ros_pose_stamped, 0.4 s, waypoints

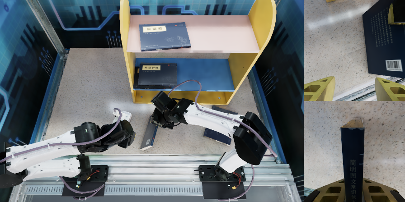R 210 -12 96, 18 40 -90, -23 -87 -43, 9. L 134 115 163, 49 -28 -83, -37 -93 9, 45. Camera -167 -3 945, 50 1 -86, 0 -100 -1
right_pose: {position: {x: 0.2095, y: -0.0118, z: 0.0958}, orientation: {x: -0.965, y: 0.135, z: -0.062, w: 0.214}}
right_gripper: {position: 0.0094}
left_pose: {position: {x: 0.1341, y: 0.1154, z: 0.1634}, orientation: {x: 0.942, y: -0.166, z: 0.276, w: 0.099}}
left_gripper: {position: 0.0445}

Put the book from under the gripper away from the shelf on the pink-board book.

right_pose: {position: {x: 0.2105, y: -0.0165, z: 0.1370}, orientation: {x: -0.962, y: 0.131, z: -0.066, w: 0.231}}
right_gripper: {position: 0.0000}
left_pose: {position: {x: 0.1333, y: 0.1182, z: 0.1624}, orientation: {x: 0.943, y: -0.167, z: 0.273, w: 0.093}}
left_gripper: {position: 0.0441}
